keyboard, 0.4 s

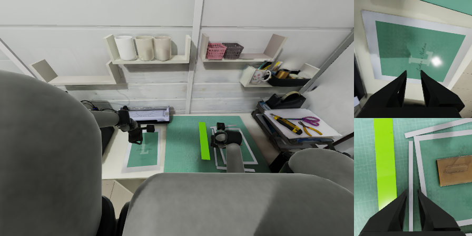R 255 607 375, 8 89 45, 99 -2 -13, 24. L -219 579 368, 8 100 2, 26 0 -97, 32. Base. Camera 646, 1 72 70, 100 -1 0

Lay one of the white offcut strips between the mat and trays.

R> a2 f1 j1 L> x1
